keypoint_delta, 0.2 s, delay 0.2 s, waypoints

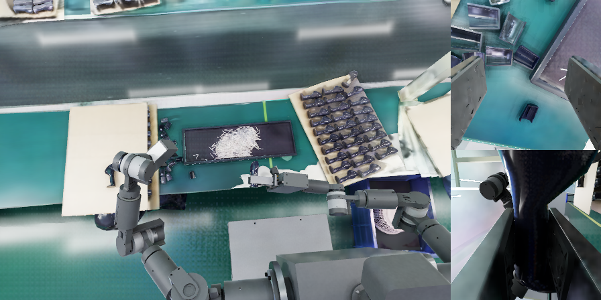R 95 945 161, -98 -19 6, -19 98 1, 17. L -211 1055 262, 25 93 26, 73 -36 58, 50. Camera 1139, 0 96 27, 100 0 0

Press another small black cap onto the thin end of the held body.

R500500500497517499503484499 L517520502478523468477500474
